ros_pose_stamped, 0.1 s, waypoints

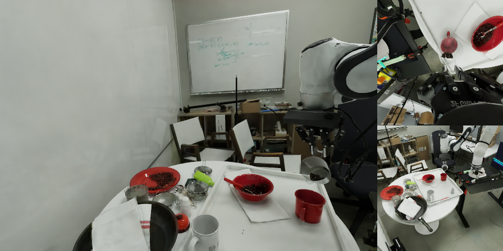R 359 -153 253, -11 -22 -97, 94 -33 -3, 25. Camera 394 549 512, 55 -80 -24, -83 -55 -7
pose: {position: {x: 0.3588, y: -0.1526, z: 0.2533}, orientation: {x: 0.807, y: 0.577, z: -0.108, w: 0.058}}
gripper: {position: 0.0254}

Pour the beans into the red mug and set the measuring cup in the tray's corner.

pose: {position: {x: 0.3375, y: -0.1856, z: 0.2395}, orientation: {x: 0.829, y: 0.479, z: -0.250, w: 0.145}}
gripper: {position: 0.0000}
